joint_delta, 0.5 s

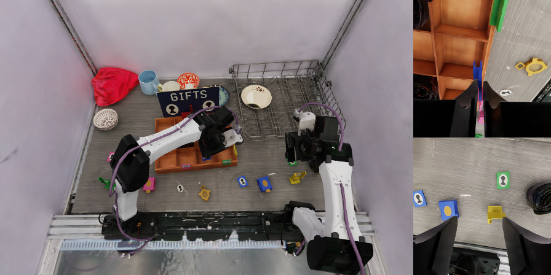R joints -10 54 56 -59 -11 -16, 214 -315 192, 56 10 -82, 18 -98 0, 58. L joints -52 112 94 -60 6 25, 245 2 117, 6 -21 -98, -97 -25 -1, 3. Camera -167 -5 978, 50 1 -87, -1 -100 -2

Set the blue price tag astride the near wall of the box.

R500500500500500500501 L491471452519523569497
